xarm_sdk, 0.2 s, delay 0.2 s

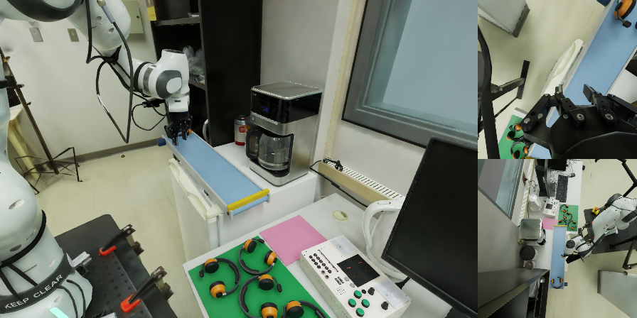R 517 295 291, 2 15 -99, 95 29 6, 50. Camera 106 -503 697, 59 64 -50, 73 -68 -1
arm.set_servo_cartesian([517.3, 294.6, 291.1, 176.5, -8.2, 107.7])
arm.set_gripper_position(486)

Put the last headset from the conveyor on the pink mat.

arm.set_servo_cartesian([580.9, 460.4, 283.2, 179.6, -8.7, 93.4])
